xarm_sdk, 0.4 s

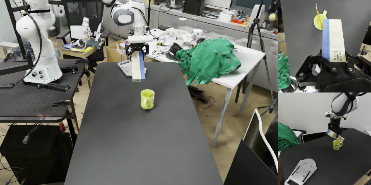R 543 16 261, 0 -4 -100, -99 -11 0, 72. Camera 517 -1199 876, 3 82 -58, 100 -3 0
arm.set_servo_cartesian([542.6, 16.4, 261.4, 179.9, -2.4, -83.5])
arm.set_gripper_position(703)

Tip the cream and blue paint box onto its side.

arm.set_servo_cartesian([595.8, 16.0, 284.6, 179.6, 19.8, -78.2])
arm.set_gripper_position(316)
